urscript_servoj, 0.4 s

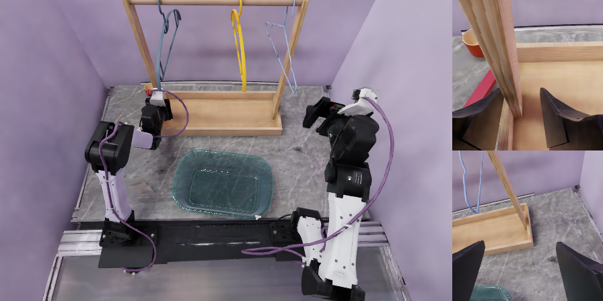R joints -13 40 64 -31 -6 13, 253 -331 393, 99 -10 -11, -13 -97 -22, 87. L joints -11 119 56 55 -9 0, 544 221 101, 99 -5 -13, -5 -100 -2, 45. Camera -195 -33 940, 51 -2 -86, -3 -100 1
servoj([-0.2262, 0.7020, 1.1233, -0.5385, -0.1110, 0.2253]) # right
rq_move(0) # right
servoj([-0.1987, 2.0723, 0.9855, 0.9519, -0.1545, 0.0052]) # left
rq_move(123) # left

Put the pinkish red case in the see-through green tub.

servoj([-0.1852, 2.0742, 0.9827, 0.9915, -0.1631, -0.0058]) # left
rq_move(120) # left
